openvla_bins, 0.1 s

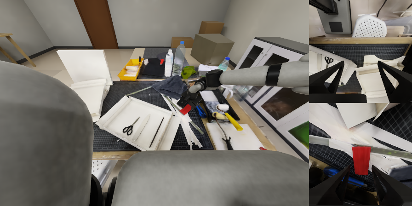R 211 24 613, 0 70 71, -66 -54 53, 57. L -347 119 350, 0 69 72, -100 1 0, 89. Base. Camera 488, 0 -70 -71

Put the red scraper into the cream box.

128 130 129 128 128 128 165 128 128 128 128 128 128 253 128 128 128
